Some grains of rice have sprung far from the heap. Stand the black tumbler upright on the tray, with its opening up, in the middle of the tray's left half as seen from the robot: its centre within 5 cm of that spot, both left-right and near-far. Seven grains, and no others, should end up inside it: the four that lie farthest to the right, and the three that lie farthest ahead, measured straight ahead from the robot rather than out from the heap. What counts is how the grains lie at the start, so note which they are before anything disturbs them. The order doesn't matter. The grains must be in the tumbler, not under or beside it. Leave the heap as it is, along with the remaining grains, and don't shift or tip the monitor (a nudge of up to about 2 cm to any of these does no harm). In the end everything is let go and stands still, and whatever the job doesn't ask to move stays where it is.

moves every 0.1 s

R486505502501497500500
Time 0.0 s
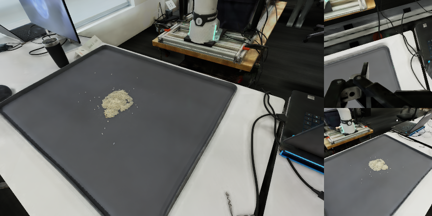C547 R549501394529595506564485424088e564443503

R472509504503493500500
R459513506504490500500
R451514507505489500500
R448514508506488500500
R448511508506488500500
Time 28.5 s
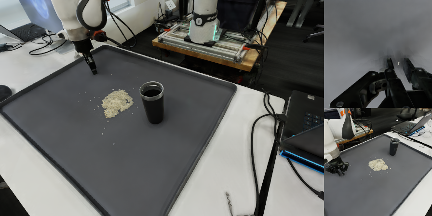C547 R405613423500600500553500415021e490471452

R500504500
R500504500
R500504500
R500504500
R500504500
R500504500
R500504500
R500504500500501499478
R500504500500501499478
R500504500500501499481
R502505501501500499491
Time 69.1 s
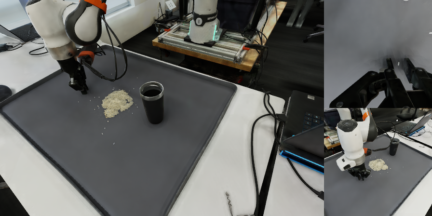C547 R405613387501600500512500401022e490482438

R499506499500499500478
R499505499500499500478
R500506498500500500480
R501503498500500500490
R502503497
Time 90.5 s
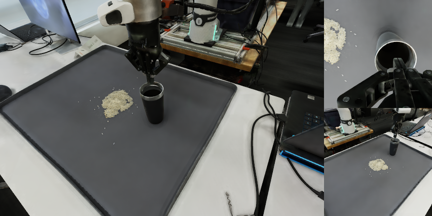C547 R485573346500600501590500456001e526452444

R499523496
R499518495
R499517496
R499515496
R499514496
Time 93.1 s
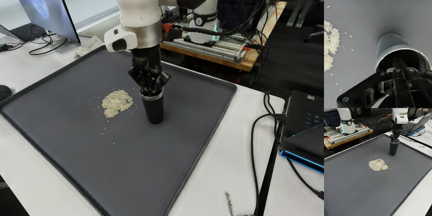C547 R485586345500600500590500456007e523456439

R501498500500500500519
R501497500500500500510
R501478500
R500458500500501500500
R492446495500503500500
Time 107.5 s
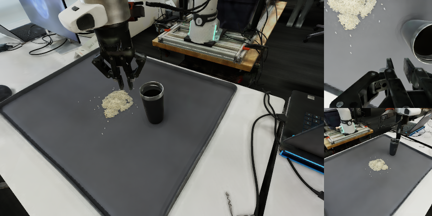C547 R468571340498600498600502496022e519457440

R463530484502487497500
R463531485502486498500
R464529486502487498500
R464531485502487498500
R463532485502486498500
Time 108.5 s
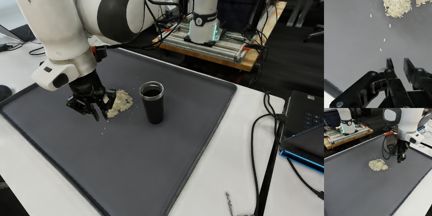C547 R444596331498600499597502523022e502482427

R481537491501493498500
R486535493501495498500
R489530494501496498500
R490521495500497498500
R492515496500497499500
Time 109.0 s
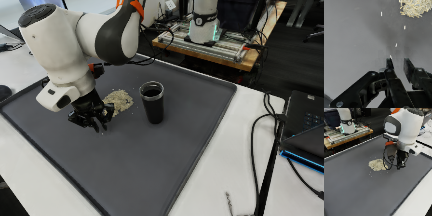C547 R441607330499600500597501526022e499492423

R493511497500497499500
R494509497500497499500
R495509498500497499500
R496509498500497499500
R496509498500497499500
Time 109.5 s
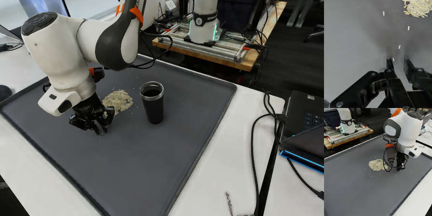C547 R440610329499600501597500526022e498495423

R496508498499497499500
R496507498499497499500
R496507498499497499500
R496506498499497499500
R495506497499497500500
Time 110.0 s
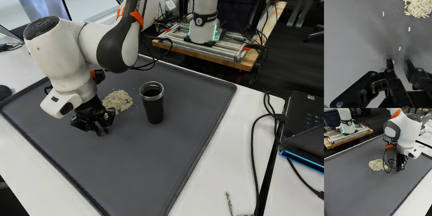C547 R440612330500600501597500526022e498496422

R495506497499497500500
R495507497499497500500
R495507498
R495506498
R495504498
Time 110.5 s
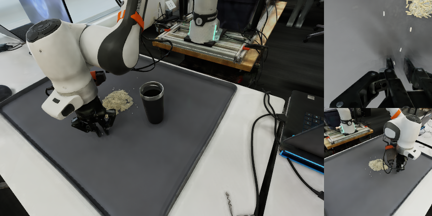C547 R440613330500600501597500526022e498496422

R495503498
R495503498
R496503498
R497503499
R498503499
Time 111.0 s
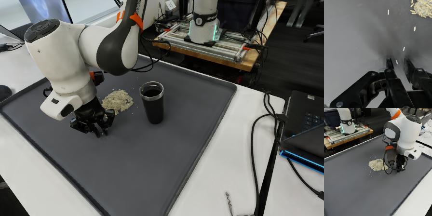C547 R439613329499600500596501529022e498497422

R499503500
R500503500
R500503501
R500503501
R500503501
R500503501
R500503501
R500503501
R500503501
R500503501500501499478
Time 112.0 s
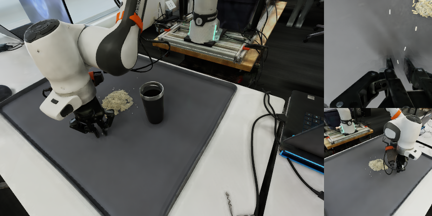C547 R439613329499600500596501529021e498497422

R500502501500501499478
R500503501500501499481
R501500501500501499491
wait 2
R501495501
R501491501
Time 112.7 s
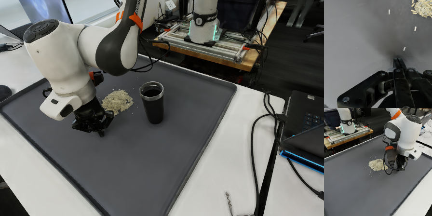C547 R439613329500600500596500529001e498497422

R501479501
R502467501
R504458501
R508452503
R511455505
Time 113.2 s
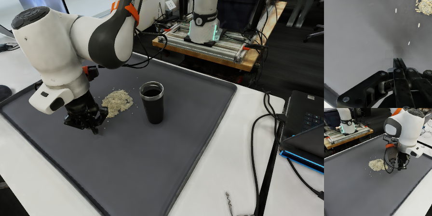C547 R436606328498600499596503528001e498495423

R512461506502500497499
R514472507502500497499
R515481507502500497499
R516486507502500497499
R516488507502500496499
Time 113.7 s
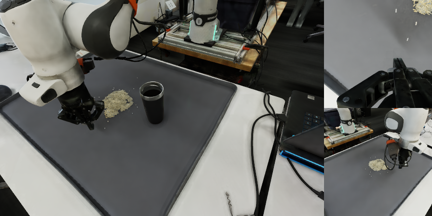C547 R435601327497600499596503528001e498492424

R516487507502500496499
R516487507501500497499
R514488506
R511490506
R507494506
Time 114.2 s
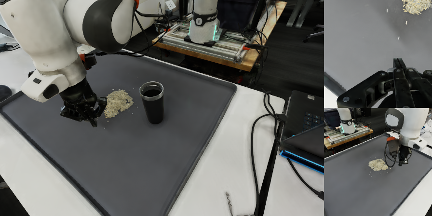C547 R439597328499600500596501528001e499489424

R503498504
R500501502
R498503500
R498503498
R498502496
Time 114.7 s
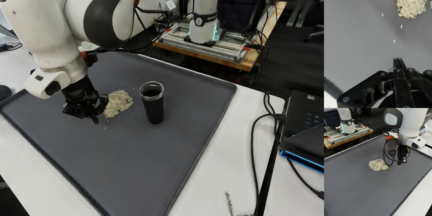C547 R440597330500600501596500528001e500487425

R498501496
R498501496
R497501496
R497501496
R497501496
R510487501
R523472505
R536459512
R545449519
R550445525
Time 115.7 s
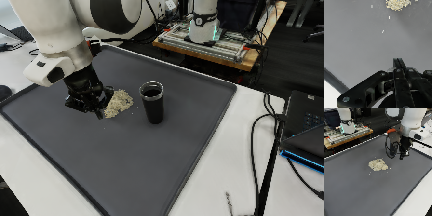C547 R448587329501600498595500530001e503479428

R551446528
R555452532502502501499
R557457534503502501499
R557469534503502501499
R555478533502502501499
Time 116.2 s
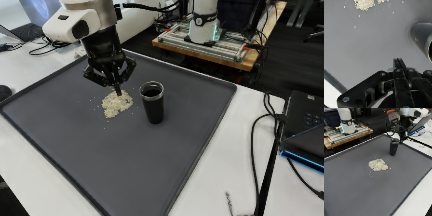C547 R466571335501600499595500530001e514462437

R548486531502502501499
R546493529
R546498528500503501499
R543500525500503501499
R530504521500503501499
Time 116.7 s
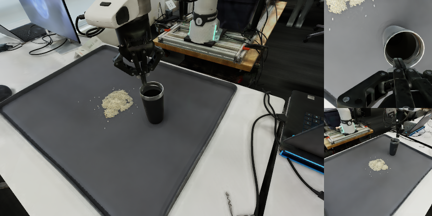C547 R482570342501600500595499530001e521454443

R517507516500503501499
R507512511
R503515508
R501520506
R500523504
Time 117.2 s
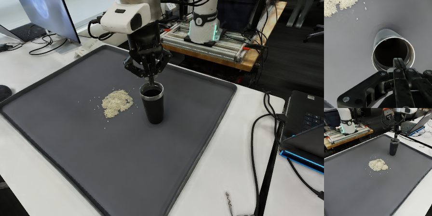C547 R486574344501600500595499530001e523453444

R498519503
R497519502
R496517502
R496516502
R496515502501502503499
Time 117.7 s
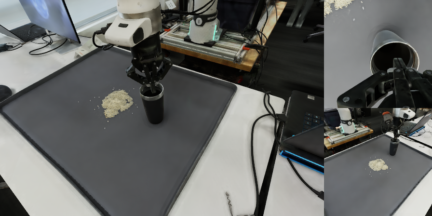C547 R486580345503600499596498529001e521454442

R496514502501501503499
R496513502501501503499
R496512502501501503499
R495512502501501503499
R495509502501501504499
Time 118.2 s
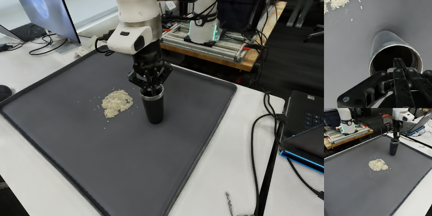C547 R487584344503600499596497529001e520456441

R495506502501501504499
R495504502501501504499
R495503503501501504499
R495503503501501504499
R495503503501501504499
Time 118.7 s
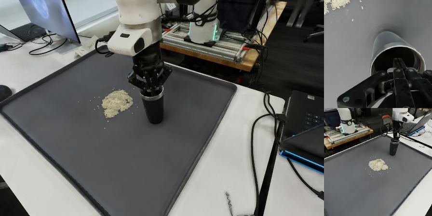C547 R486585345502600499596498529001e520456441

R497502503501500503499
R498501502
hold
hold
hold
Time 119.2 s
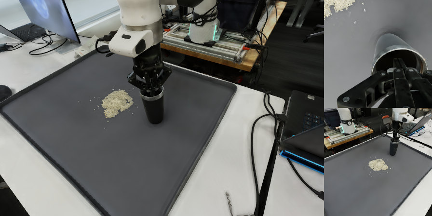C547 R485585345500600500596500529001e520456440

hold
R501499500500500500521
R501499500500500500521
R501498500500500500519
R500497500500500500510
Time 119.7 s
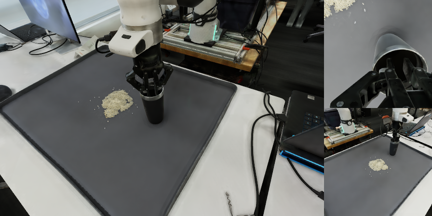C547 R485585345500600500596500529021e521456441

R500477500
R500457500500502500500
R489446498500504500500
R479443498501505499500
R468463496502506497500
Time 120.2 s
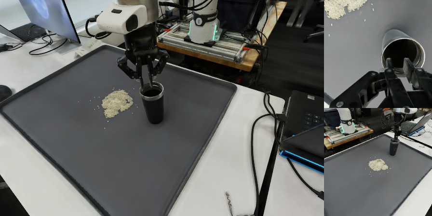C547 R482574344497600498596504527022e523453444

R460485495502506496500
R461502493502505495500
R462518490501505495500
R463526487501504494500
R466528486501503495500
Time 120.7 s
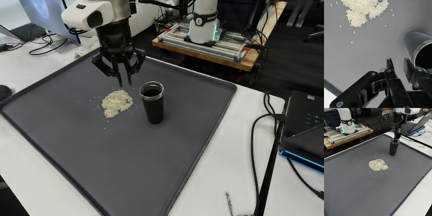C547 R466572343496600499598504518022e518457441

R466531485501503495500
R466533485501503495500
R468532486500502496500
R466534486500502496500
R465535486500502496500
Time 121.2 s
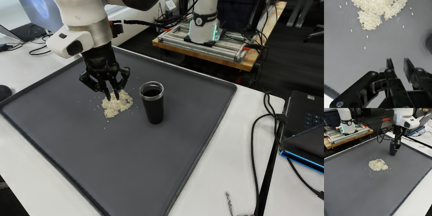C547 R455583340497600501599503512022e510466435

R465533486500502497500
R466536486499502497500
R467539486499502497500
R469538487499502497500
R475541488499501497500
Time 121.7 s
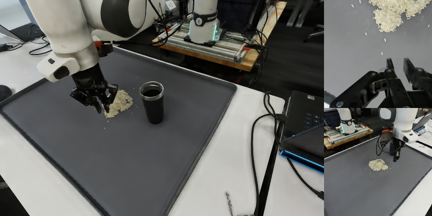C547 R445594339498600501600502508022e504476430

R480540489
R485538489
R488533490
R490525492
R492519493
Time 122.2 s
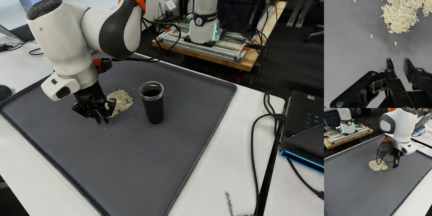C547 R441606337499600501600501506022e500486426

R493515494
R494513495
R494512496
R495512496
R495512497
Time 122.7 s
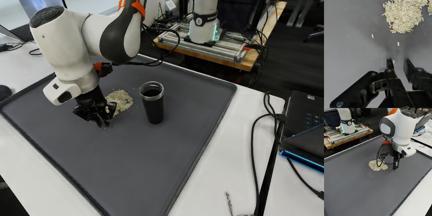C547 R440609336499600501600501506022e499488425

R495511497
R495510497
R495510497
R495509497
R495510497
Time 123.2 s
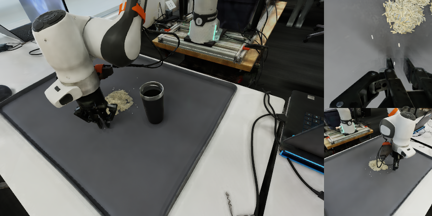C547 R440611336499600501600501506022e499489425

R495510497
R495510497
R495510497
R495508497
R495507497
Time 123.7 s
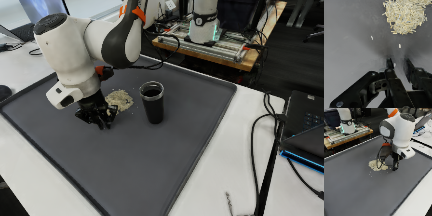C547 R440612336499600501600501506022e499490424

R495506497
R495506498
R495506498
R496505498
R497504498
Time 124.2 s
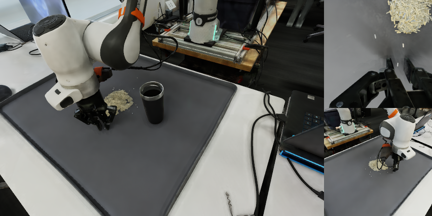C547 R439613336499600501600501508022e498491424

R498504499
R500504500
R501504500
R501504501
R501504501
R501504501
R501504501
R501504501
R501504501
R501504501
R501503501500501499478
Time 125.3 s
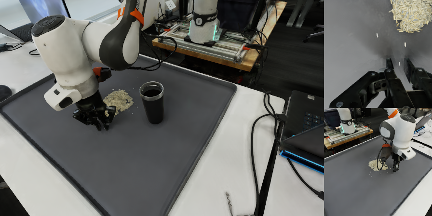C547 R439613335499600500600501508021e498492424

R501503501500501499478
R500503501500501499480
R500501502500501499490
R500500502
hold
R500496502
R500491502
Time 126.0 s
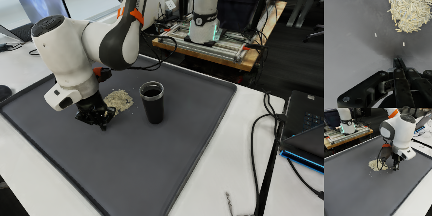C547 R439613335500600500600500508001e498491424

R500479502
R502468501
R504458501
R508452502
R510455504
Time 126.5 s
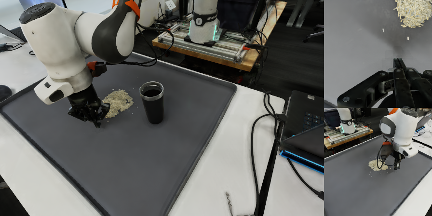C547 R436606334498600499600502507001e498489425

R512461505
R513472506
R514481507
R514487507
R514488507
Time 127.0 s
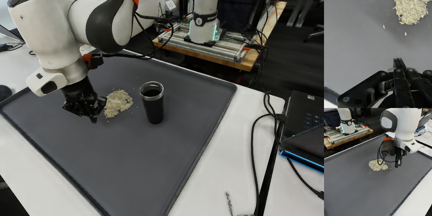C547 R436600334498600499600502508001e499486426

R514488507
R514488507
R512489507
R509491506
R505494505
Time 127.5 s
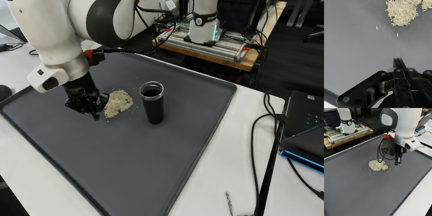C547 R439598335500600500600500508001e500484427

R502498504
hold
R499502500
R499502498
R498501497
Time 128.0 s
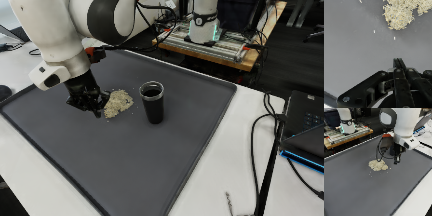C547 R440597337501600501600499508001e501482428

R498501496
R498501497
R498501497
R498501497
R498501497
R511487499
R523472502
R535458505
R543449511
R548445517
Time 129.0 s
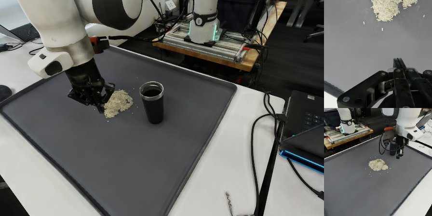C547 R447587334501600498600499510001e505475431

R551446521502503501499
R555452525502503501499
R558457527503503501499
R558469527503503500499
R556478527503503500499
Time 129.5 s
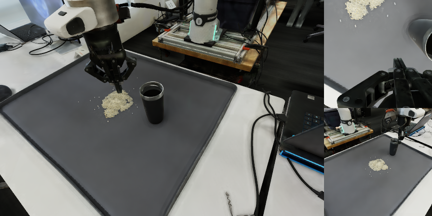C547 R466571337501600498599499511001e515460438

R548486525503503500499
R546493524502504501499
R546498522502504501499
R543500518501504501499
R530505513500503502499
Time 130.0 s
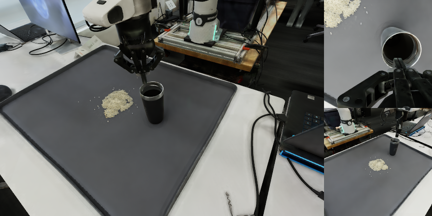C547 R483569343502600501599498510001e523453444

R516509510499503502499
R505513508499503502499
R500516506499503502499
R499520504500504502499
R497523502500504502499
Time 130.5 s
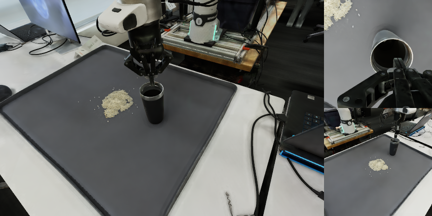C547 R487574345502600500599498510001e524452444

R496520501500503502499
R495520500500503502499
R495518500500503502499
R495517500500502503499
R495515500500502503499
